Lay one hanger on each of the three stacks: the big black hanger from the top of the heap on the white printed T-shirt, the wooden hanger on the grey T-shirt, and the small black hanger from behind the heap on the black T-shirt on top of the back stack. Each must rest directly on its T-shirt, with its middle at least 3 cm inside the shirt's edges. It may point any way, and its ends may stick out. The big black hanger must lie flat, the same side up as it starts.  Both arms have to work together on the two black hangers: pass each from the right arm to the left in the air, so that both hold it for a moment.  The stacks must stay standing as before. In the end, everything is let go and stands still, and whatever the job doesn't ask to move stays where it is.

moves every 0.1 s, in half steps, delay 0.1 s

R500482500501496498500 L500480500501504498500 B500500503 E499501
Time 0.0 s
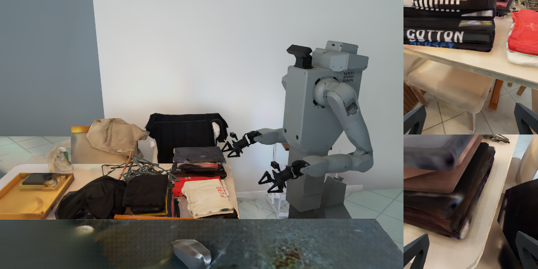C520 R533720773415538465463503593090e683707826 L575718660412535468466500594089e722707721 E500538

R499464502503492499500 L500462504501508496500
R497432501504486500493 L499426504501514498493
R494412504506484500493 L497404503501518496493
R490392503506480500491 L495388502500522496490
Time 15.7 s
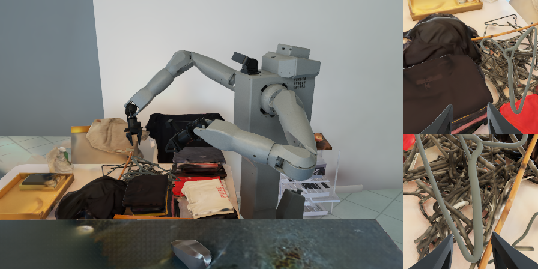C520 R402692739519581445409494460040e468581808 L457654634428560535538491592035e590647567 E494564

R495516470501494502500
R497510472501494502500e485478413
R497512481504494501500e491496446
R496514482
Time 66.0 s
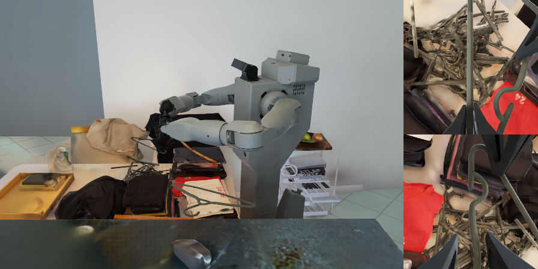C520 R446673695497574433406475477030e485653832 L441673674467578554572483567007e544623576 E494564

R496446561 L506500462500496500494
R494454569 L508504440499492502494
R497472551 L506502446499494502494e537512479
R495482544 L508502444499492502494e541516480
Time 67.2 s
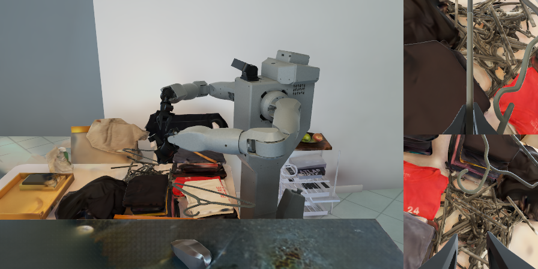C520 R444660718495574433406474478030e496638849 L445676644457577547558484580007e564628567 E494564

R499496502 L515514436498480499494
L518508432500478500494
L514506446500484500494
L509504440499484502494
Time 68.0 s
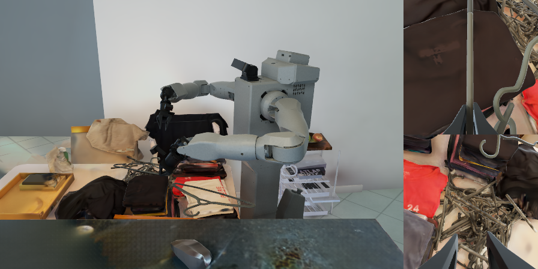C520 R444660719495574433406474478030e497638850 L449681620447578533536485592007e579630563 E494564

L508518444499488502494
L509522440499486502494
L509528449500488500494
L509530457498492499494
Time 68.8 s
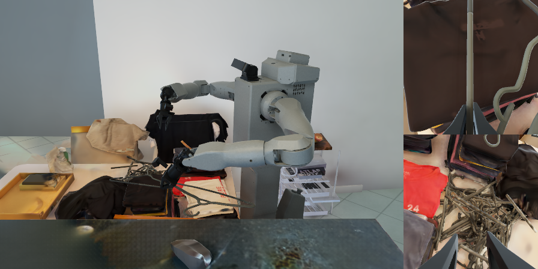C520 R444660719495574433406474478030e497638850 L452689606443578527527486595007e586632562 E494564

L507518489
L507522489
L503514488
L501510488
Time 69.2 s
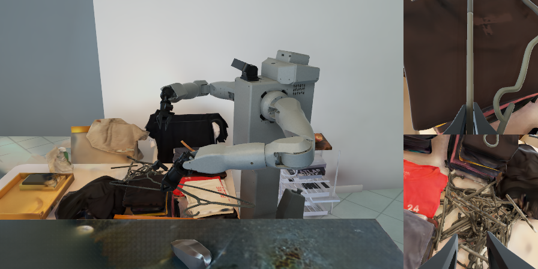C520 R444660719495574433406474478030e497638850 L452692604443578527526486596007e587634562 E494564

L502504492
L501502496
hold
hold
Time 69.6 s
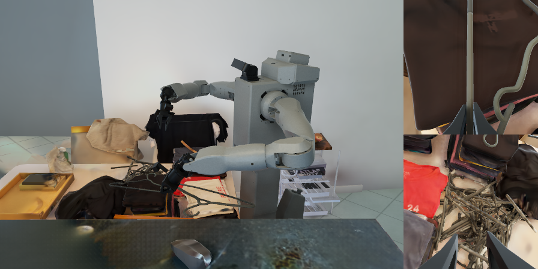C520 R444660719495574433406474478030e497638850 L452693603443578527526486596007e587634562 E494564

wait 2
L500496500500500500518
L502496501500500500518
L504484499500500500515
L507474498
L518442488
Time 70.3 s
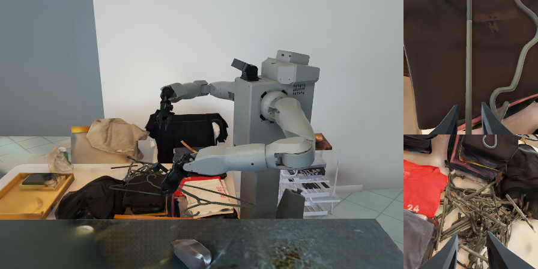C520 R444660719495574433406474478030e497638850 L453693603443578526525486596023e588634562 E494564

L526410486
L532382481
L535376476
L532400481
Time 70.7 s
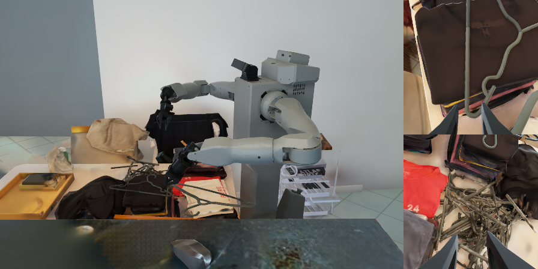C520 R444660719495574433406474478030e497638850 L458677600444578527525486596023e594630561 E494563

L525420484
L514456493
L508480502
L503492505
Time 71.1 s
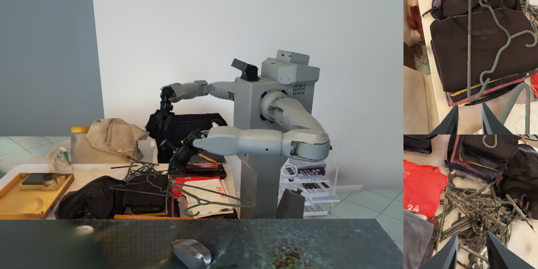C520 R444660719495574433406474478030e497638850 L462665597443578526525486596023e599626560 E494563

L501496504
L501496502
L501496502
L501496502
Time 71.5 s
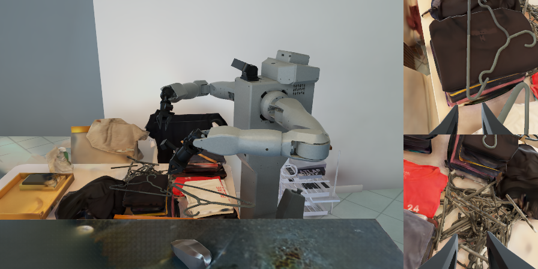C520 R444660719495574433406474478030e497638850 L462665597443578526525486596023e599626560 E494563

L499496502
L499496502
L500496500
L500496500
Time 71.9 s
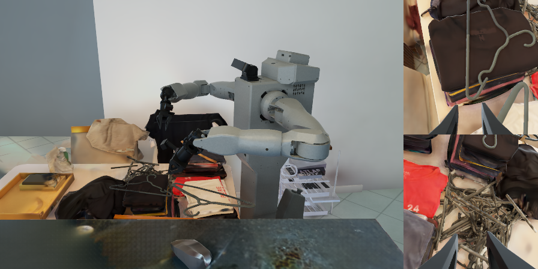C520 R444660719495574433406474478030e497638850 L462665598443578526525486596023e599626560 E494563

hold
hold
hold
hold
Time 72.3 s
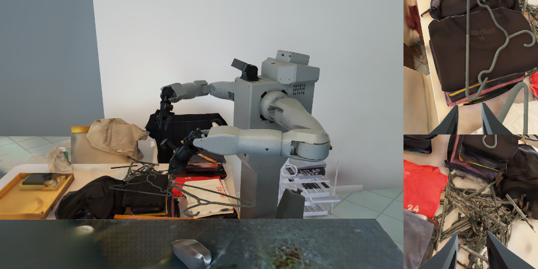C520 R444660719495574433406474478030e497638850 L462665598443578526525486596023e599626560 E494563

done
